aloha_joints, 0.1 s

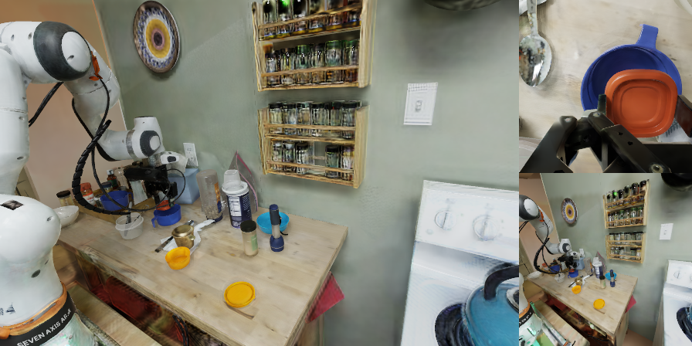R joints 13 17 13 -127 -6 144 19, 495 242 77, 0 0 -100, -18 98 0, 65. Camera -72 -617 540, 77 53 -36, 54 -84 -8
[0.225, 0.293, 0.228, -2.209, -0.106, 2.506, 0.331, 0.75]

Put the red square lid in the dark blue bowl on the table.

[0.229, 0.296, 0.221, -2.208, -0.110, 2.507, 0.333, 0.30]
